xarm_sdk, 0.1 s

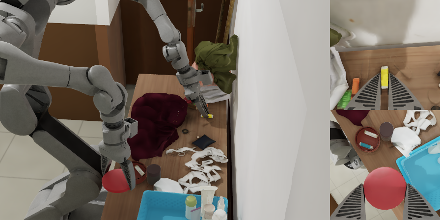R 426 -406 153, 0 1 -100, 91 -42 0, 108. L 658 197 18, 43 0 -90, 1 -100 0, 18. Camera 787 -1484 1261, -15 79 -59, 98 18 0
right.set_servo_cartesian([426.5, -406.1, 153.0, -179.9, -0.5, 65.1])
right.set_gripper_position(767)
left.set_servo_cartesian([658.3, 196.8, 18.1, 179.7, -25.4, 0.7])
left.set_gripper_position(129)

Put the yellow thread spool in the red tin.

right.set_servo_cartesian([426.3, -405.9, 152.9, -179.9, -0.5, 65.1])
right.set_gripper_position(593)
left.set_servo_cartesian([658.5, 198.1, 20.5, 179.7, -25.4, 0.7])
left.set_gripper_position(80)
